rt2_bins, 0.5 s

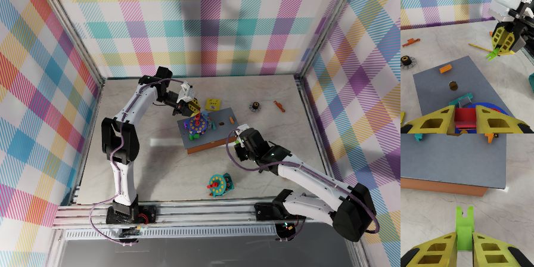R 245 -151 130, 61 21 -76, 37 -93 4, 11. L 367 26 227, -18 -90 -41, -98 20 0, 16. Camera -162 21 959, 49 -1 -87, -2 -100 -1

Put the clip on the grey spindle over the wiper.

0 126 138 130 128 127 138 255 128 128 128 128 128 128 255
